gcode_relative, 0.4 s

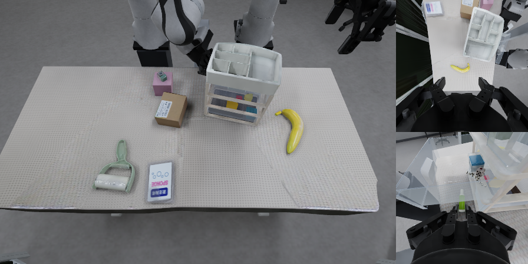R 236 54 29, 20 67 -72, 94 -34 -6, 17. L 485 258 395, 0 0 -100, -100 3 0, 85. Camera 841 -27 659, -45 0 -89, 0 100 0

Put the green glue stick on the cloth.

T1 G91 G1 X-0.3 Y0.1 Z0.0 A0.0 B0.0 C0.0 S0.0
